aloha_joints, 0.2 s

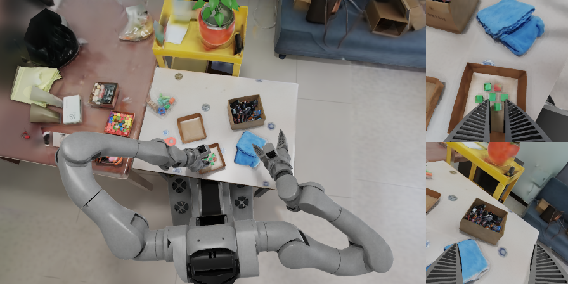R joints -138 -62 66 -168 113 -62 -56, 378 -266 248, 79 0 -61, 30 -88 38, 119. L joints -35 38 143 -136 -104 22 19, 353 3 65, 17 -39 -90, -92 -38 0, 23. Camera 31 -15 1329, 31 -1 -95, -8 -100 -1
[-0.610, 0.661, 2.502, -2.376, -1.813, 0.377, 0.328, 0.19, -2.409, -1.075, 1.152, -2.929, 1.979, -1.080, -0.986, 0.99]

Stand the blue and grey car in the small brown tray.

[-0.623, 0.669, 2.505, -2.364, -1.814, 0.393, 0.312, 0.19, -2.409, -1.075, 1.152, -2.929, 1.979, -1.080, -0.986, 1.00]
